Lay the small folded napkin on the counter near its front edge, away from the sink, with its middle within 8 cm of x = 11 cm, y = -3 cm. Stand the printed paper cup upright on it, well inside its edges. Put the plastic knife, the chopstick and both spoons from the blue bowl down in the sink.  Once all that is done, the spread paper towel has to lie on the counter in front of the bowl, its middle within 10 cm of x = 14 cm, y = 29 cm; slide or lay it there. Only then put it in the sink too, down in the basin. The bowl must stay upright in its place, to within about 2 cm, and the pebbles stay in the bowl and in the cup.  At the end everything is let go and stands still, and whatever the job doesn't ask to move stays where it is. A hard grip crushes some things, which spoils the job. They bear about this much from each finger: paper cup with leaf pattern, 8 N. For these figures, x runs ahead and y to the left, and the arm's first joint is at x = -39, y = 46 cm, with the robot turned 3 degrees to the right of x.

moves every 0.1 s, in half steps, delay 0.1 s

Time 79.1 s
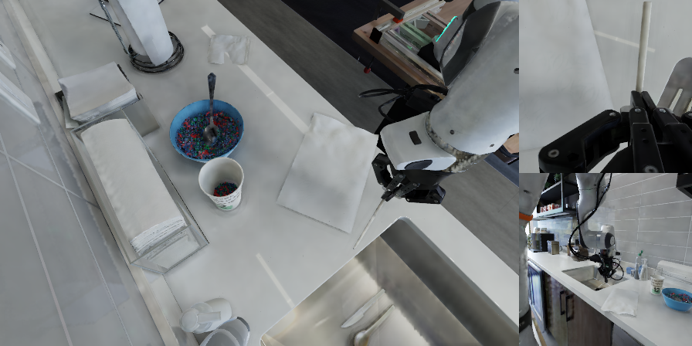C564 R565628299498600497578500437004e609487380

R503492404502512500496
R501492422502510498496
R501492418502510498496
R501492414502510500496
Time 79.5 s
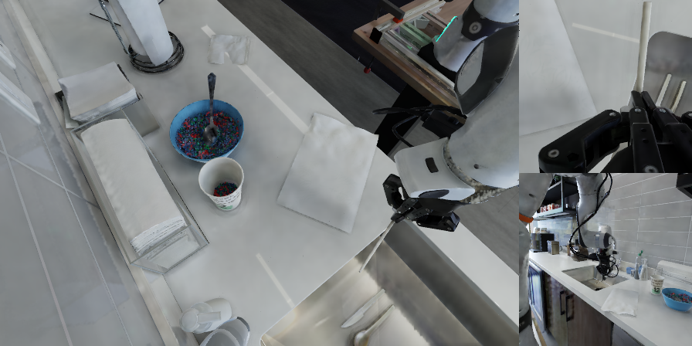C564 R567628287498600497573499432004e608491374

R501492402502512500496
R501492422502510500496
R503492418502510498496
R501492414502512498496
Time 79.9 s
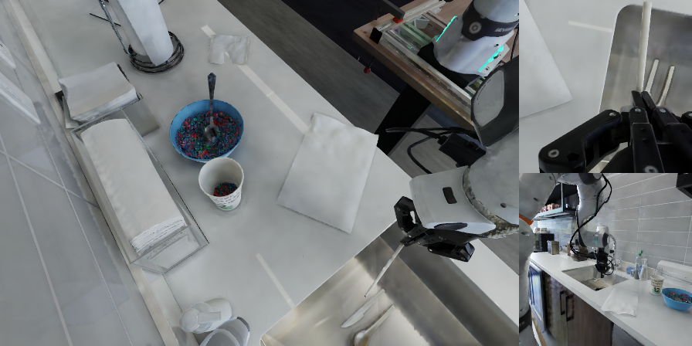C564 R569628276497600496570499428004e607495368

R503490402502512500496
R501490420502510500496
R503498416502510500496
R503506412502512500496
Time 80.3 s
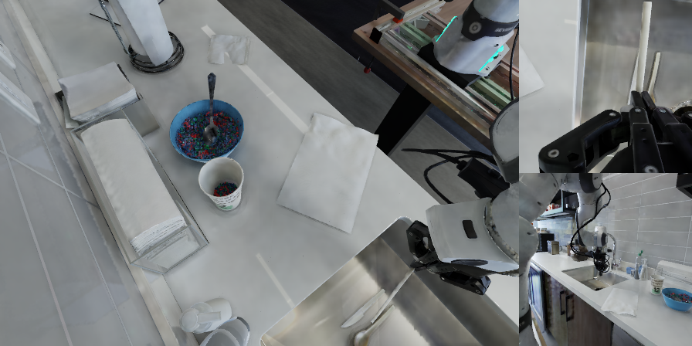C564 R571628265496600496566499425004e607501362

R503510402502516500496
R501506422502512498496
R498526430502510498496
R496544436502508498496
